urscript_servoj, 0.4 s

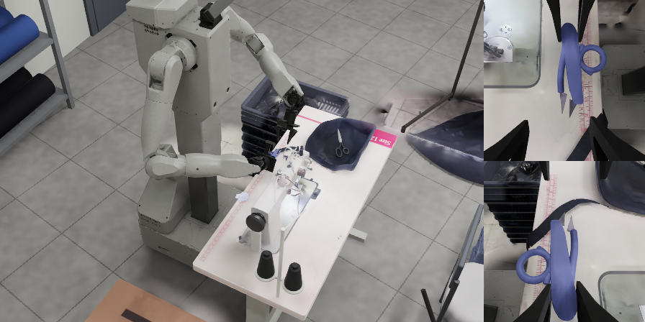R joints -4 -33 38 98 -1 -11 54, 397 10 103, -1 84 -55, 100 1 -1, 21. L joints 6 46 -35 -110 -7 28 62, 408 117 146, 1 -57 -82, -100 0 -1, 50. Torso joints -170. Base. Camera 1236 -1839 2166, -33 61 -72, 88 48 0
servoj([-0.0633, -0.5680, 0.6656, 1.7094, -0.0153, -0.1893, 0.9445]) # right
rq_move(195) # right
servoj([0.0967, 0.8052, -0.6050, -1.9211, -0.1264, 0.4832, 1.0757]) # left
rq_move(113) # left
set_torso([-0.170])
set_base([0.000, 0.000, 0.0000])

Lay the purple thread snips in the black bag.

servoj([-0.0651, -0.5676, 0.6656, 1.7125, -0.0153, -0.1896, 0.9445]) # right
rq_move(255) # right
rq_move(111) # left
